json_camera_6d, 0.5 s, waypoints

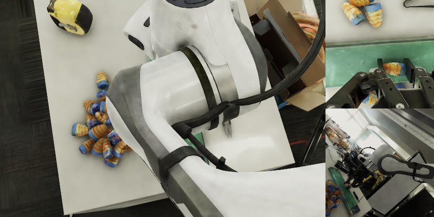R 27 -40 691, 0 26 97, 15 95 -26, 36. Camera 700, 0 -26 -97
{"arm": {"position": [0.027, -0.040, 0.691], "rotation": [0.989, -0.143, 0.042, 0.149, 0.955, -0.258], "gripper": 0.036}}

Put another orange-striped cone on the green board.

{"arm": {"position": [0.027, -0.039, 0.694], "rotation": [0.989, -0.142, 0.042, 0.148, 0.954, -0.260], "gripper": 0.048}}
